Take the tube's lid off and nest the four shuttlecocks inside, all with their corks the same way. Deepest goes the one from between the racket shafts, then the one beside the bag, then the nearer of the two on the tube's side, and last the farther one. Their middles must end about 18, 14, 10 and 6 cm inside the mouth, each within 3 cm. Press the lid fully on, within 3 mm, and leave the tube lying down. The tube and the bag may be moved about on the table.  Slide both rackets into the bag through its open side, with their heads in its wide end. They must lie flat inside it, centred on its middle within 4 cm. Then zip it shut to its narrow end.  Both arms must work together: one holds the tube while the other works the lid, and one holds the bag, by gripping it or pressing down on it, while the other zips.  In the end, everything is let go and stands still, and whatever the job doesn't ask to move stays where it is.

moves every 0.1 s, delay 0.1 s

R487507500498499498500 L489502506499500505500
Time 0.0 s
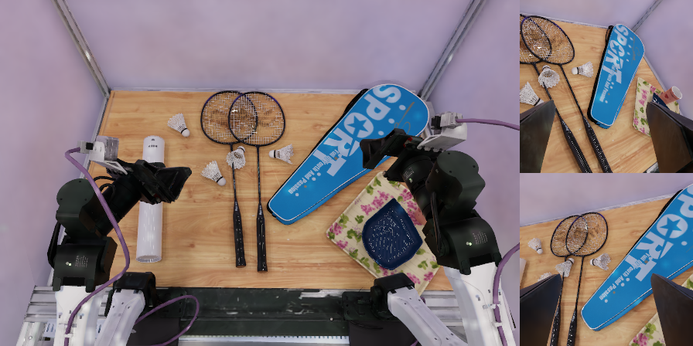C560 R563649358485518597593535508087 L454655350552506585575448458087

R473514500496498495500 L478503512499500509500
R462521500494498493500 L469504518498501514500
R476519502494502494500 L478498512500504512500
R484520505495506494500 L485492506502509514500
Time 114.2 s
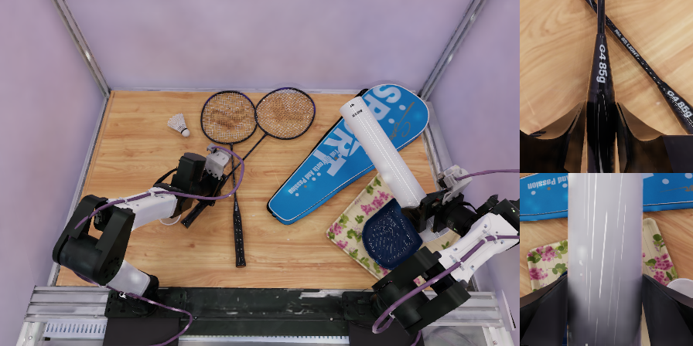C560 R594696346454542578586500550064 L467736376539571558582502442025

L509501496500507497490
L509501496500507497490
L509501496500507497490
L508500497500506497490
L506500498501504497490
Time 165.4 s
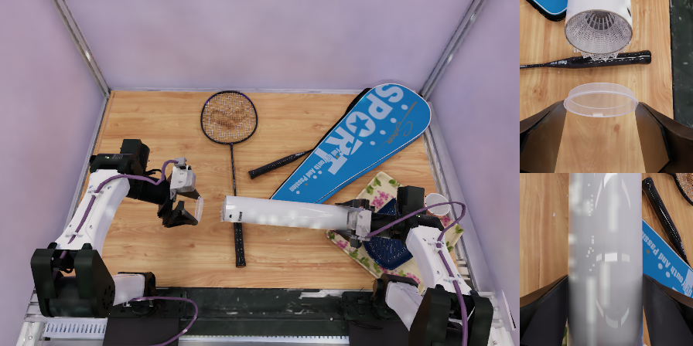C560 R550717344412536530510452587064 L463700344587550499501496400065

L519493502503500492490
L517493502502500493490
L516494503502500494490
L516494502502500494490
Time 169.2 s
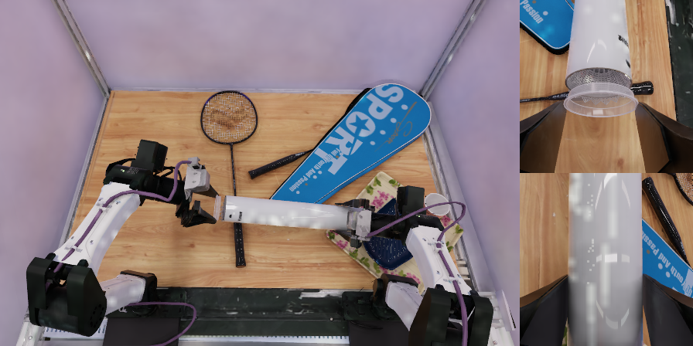C560 R550717344412536530510452587064 L474699344590543499500497400065

L499501501
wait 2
L501500501
L503501501
L505501501
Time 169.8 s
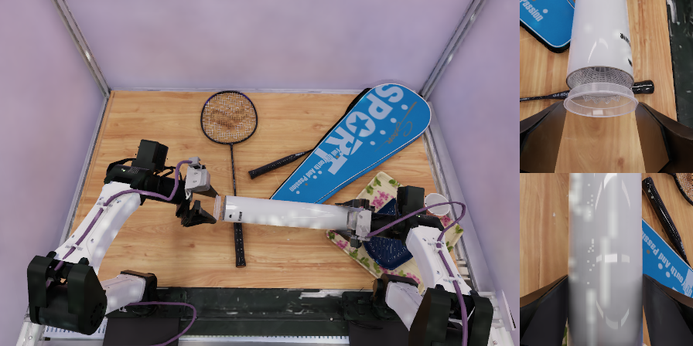C560 R550717344412536530510452587064 L474699345590543499500497400065

L507501501
L508500501
L509500501
L508499500
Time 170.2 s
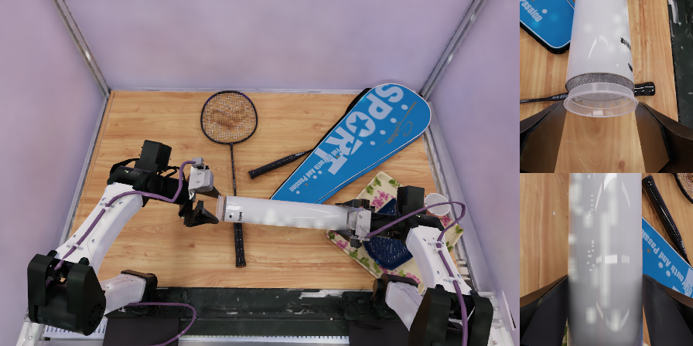C560 R551718344412536530510452587064 L476700345590544499500498400065

R499499499 L509500499
R498498499 L509498499
R498498499 L510497498
R498497499 L509495498
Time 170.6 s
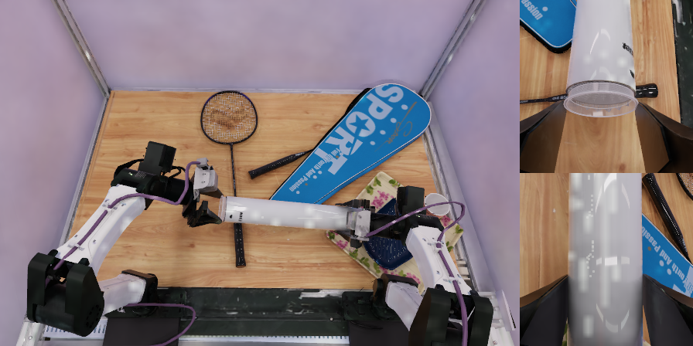C560 R551718344412538530510453587064 L477702345589546500502497400065

R497496499 L508493498502502497490
R497496499 L508492497502503497490
R497496499 L508492497502503497490
R497496499 L508492497502504496490
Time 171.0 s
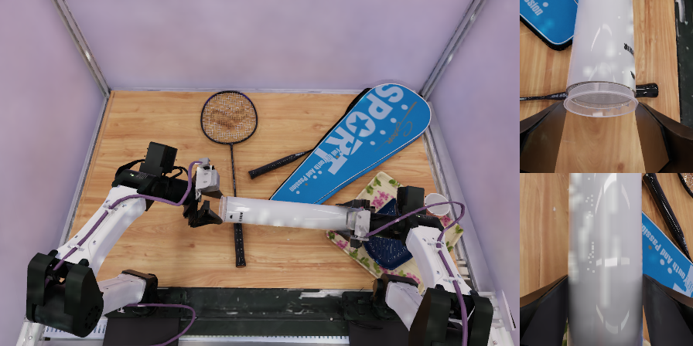C560 R551718344413538531510453588064 L477703345588547501503496400065

R497495499 L507492497502504496490
R497495500 L507492497502504496490
R497495499 L507492497502504496490
R497495499 L507492497502504496490
R497495500 L507492497502504496490
R497495499 L507492497502504496490
R497495499 L507492497502504496490
R497495499 L507492497502504496490
R497495500 L511494497502504496490
R497495500 L516495497502504496490
R497495499 L519497497502503496490
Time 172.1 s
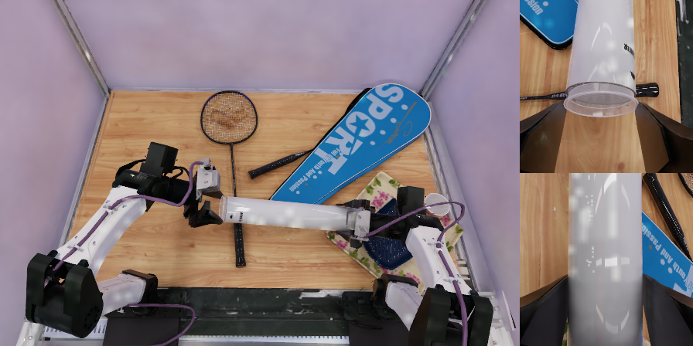C560 R551719344413538531510453588064 L477703346588548502503497400065

R496495499 L522498496501503495490
R494494498501498503490 L524498495500504494490
R492492498501497505490 L526497494500505494490
R490489497502496507490 L526495494500506493490
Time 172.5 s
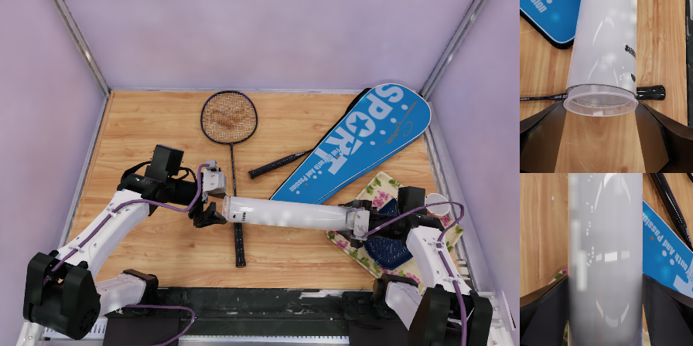C560 R553720345416543533510453588064 L479705346587550504506498400065

R488487496502496509490 L527494494500506493490
R486485496502495510490 L526494494500507492490
R484484495501494511490 L525495494500507492490
R482482494501494512490 L525495496500506492490
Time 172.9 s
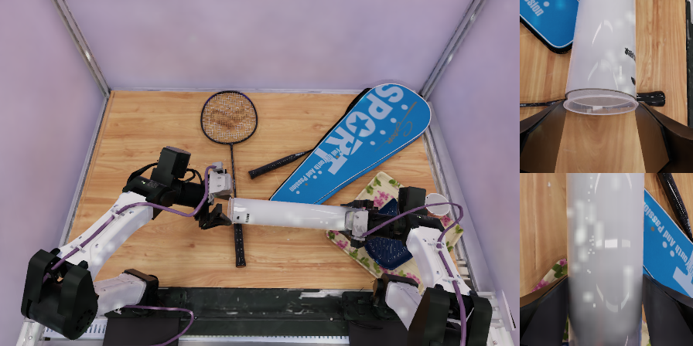C560 R555722346419547535509452587064 L483706346587550503505498400065

R481481493501494513490 L525495497501506493490
R480480493500493514490 L522493498501505493490
R479479493501493515490 L520492498502505493490
R477478492501492516490 L518491499502505493490
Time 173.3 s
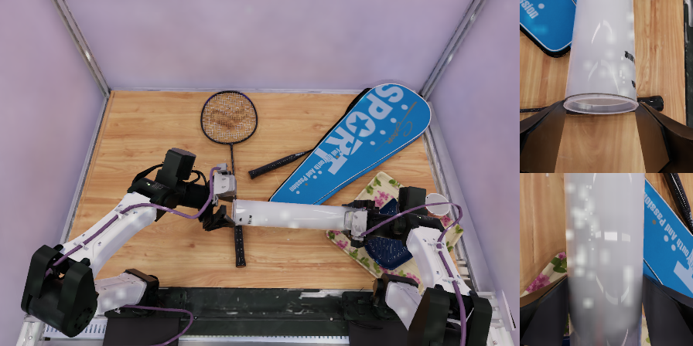C560 R556723346420549535509452587064 L484707345587550503505497400065

R477478492501492517490 L517490499502505493490
R477477492501492517490 L516490500502505493490
R476477492501492517490 L516489500502505493490
R476477492501492517490 L516489500502505493490
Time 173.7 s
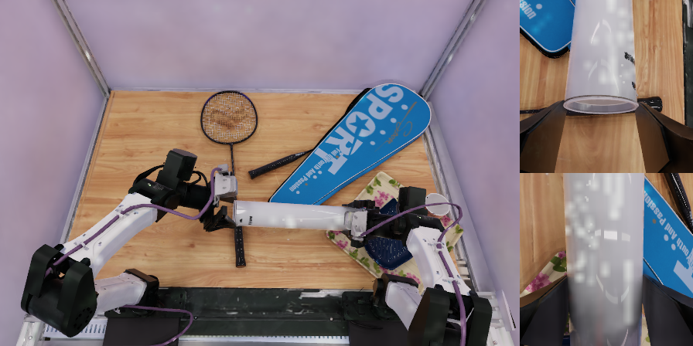C560 R557723346421550535508451587064 L485708345587550502505496400065

R476477492501492517490 L516489500502505493490
R476477492501492517490 L516489500502505493490
R476477492501492517490 L516489501502505493490
R476477492501492517490 L516489501502505493490
R476477492501492517490 L516489501502505493490
R476477492501492517490 L515488501503505493490
R476477492501492517490 L515488501503505492490
R476477492501492517490 L506485500503505492490
R476477492501492517490 L497481500503505492490
R476477492501492517490 L489478500503505493490
R477478492500492517490 L481475500503505493490
R481480493500494515490 L487475500503505493518
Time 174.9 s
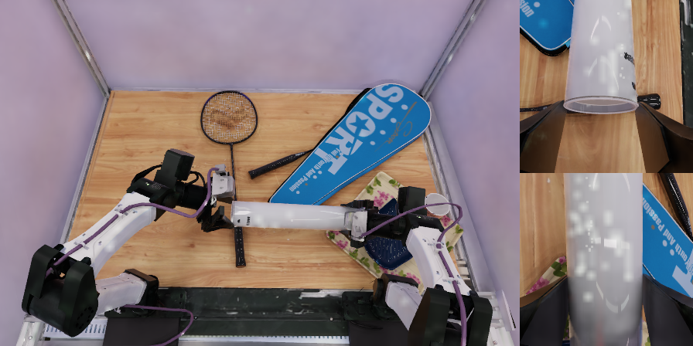C560 R555722346418546534508451587064 L483708344587549501504495400065

R487485495500496511490 L493477500504504494518
R493490498500498507490 L499481501504504495516
R501497502 L499485503504502497500
R505501504501502496490 L498486506504501498500
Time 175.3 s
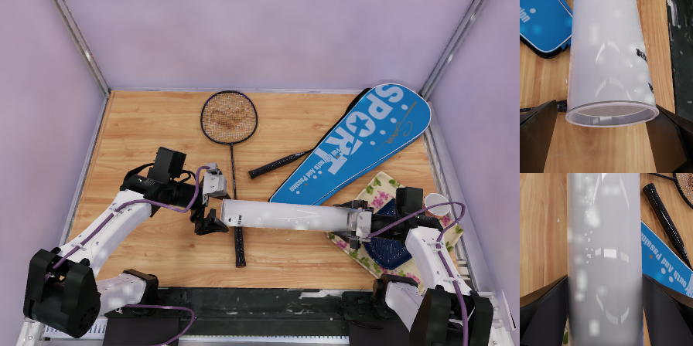C560 R549717343410533528510454588064 L481705343589545497500494400082

R506503505501502495490 L498488507504500499500
R507504505501502494490 L498489507504499499500
R507506505501502494490 L488491505
R507508503501502494490 L480493503
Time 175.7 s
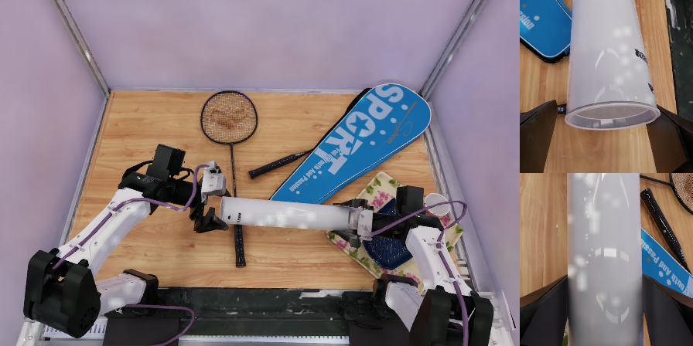C560 R549715343409532528511454588064 L481702343590544497498497400082

R506508503501502494490 L476493502
R505508502501501494490 L483495499
R504507502501501495490 L487497496
R503504501 L490500493498503500500
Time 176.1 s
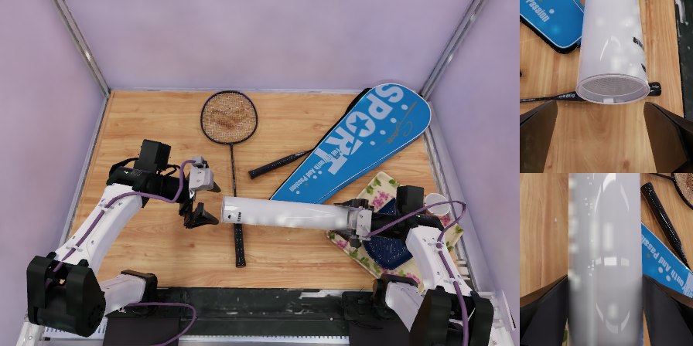C560 R550717344411536529510452587064 L474699346590544501501501400082

R501502501 L489501493496502500500
R500500500 L490502493496502500500
L491502492496502500500
L492502492496502500500
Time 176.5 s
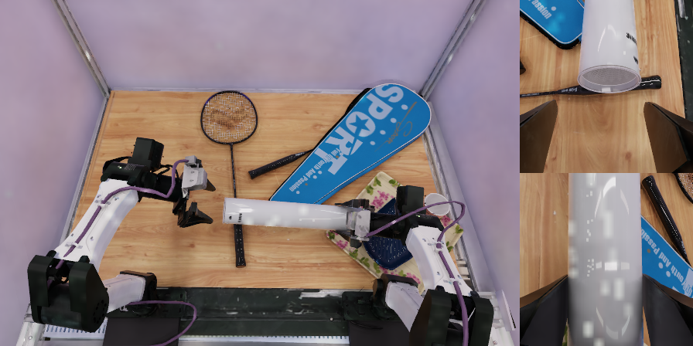C560 R550717344412537530509452587064 L471699346590544501501501400082

L492501493496501499500
L494502493495501499500
L497502493495501499500
L499502493495501499500
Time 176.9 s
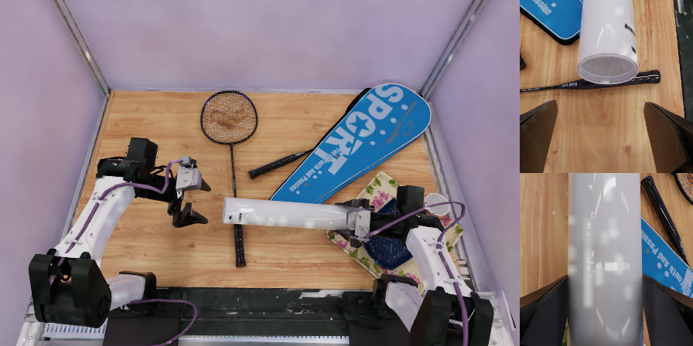C560 R550717344412537530509451587064 L468698346590544501500502400082

L501502494496501499500
R499500498 L501502495496500499500
R499501498 L501502496496500499500
L501502496496500500500
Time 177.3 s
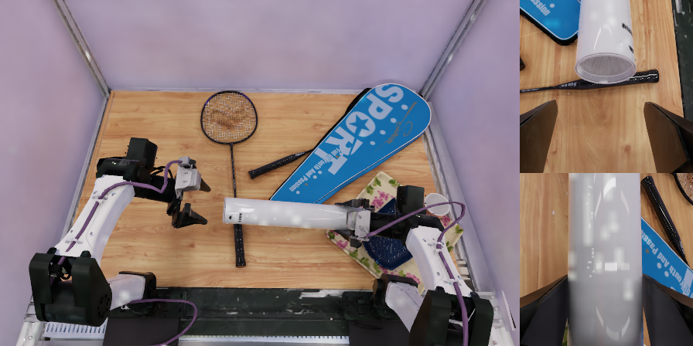C560 R550717344412537530509451587064 L468698346590544500499502400082

L500503496496500500500
L500502497
L500501498
hold
